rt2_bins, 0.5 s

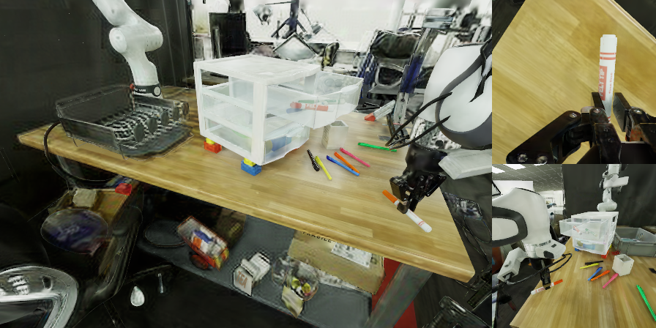R 378 -13 58, -7 2 -100, 22 98 1, 13. Camera 180 530 445, 74 -39 -54, -46 -89 1

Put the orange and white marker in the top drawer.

0 128 128 128 128 128 129 254
